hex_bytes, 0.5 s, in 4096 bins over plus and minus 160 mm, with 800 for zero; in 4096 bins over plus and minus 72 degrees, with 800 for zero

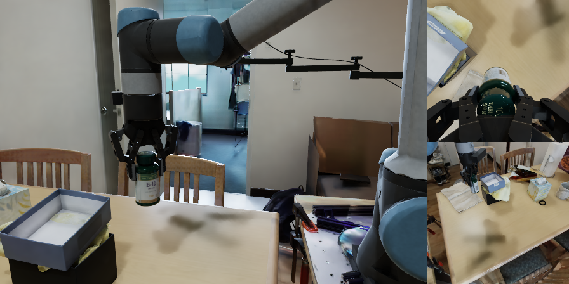R -135 191 569, 1 100 1, 86 -1 52, 47. Camera 443, 0 22 97, 100 -1 0

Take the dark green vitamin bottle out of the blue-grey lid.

7F08C7DF28067EF834EA5
